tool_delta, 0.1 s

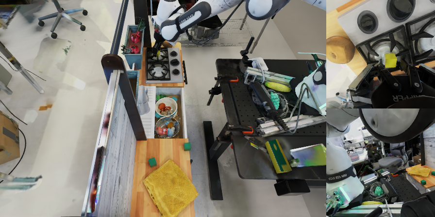R -39 766 901, -20 98 8, -35 0 -94, 56. Camera 815, 0 84 54, 100 0 0

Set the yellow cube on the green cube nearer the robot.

R498498504499501500500
